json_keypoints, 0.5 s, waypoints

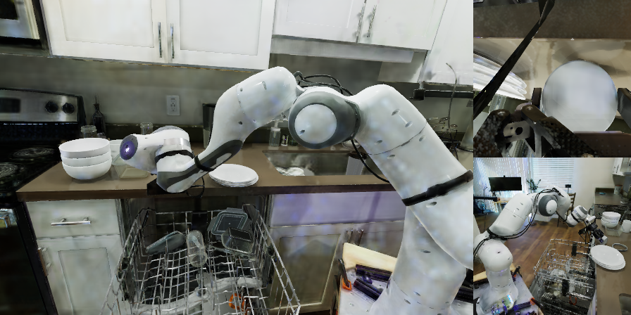R 748 -128 36, 9 -83 -55, 95 24 -22, 73. Camera 224 544 419, 40 -85 -34, -89 -44 6
{"arm": {"points": [737.6, -28.1, 102.1, 703.8, -138.9, 46.0, 792.2, -116.3, 25.8]}}

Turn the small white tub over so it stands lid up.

{"arm": {"points": [735.5, -28.0, 101.0, 696.0, -140.1, 46.0, 795.1, -114.8, 23.2]}}
